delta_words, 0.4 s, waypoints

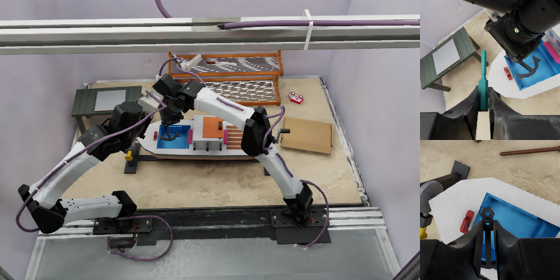R -167 992 951, -41 78 48, 89 22 40, 15. L -220 850 836, 18 32 93, 86 41 -31, 11. Camera 1172, 0 75 66, 100 0 0

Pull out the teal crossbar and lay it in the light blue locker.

R right 12 down 23 near 3 tipaway 4 cw 2 tipright 12 close 15 L left 25 down 19 near 8 tipnear 16 ccw 4 tipright 8 close 11
